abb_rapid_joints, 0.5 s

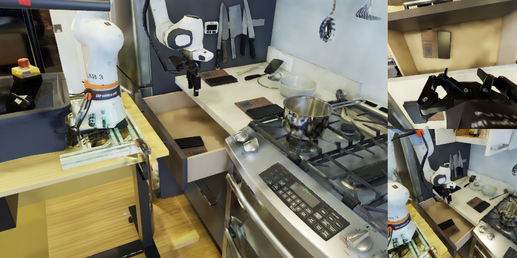R joints 18 10 -8 -154 7 165 11, 404 61 44, 0 0 -100, 13 99 0, 88. Camera -135 -1142 638, 35 78 -52, 91 -41 0
MoveAbsJ [18.4,10.0,-8.2,-154.0,6.8,165.1,10.6], vmax, fine, tool0;
g_MoveTo 88.2;

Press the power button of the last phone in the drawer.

MoveAbsJ [12.6,7.1,-5.8,-164.1,16.6,172.3,0.0], vmax, fine, tool0;
